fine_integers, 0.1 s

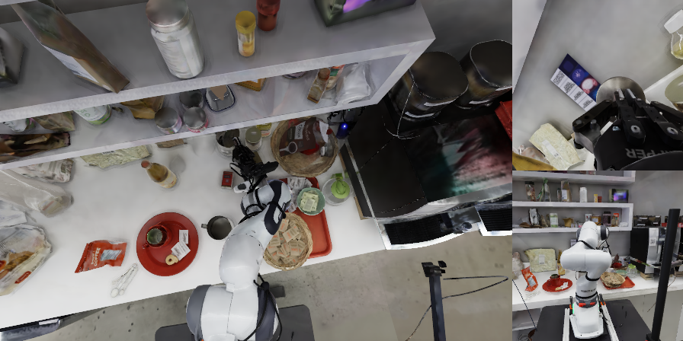R 856 -134 177, 96 28 9, 25 -62 -75, 10. Camera 456 -149 1209, 25 -4 -97, -15 -99 1
85581,-13407,17704,-16384,4746,-15839,987

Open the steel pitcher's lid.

85576,-13432,17695,-16388,4751,-15837,2832
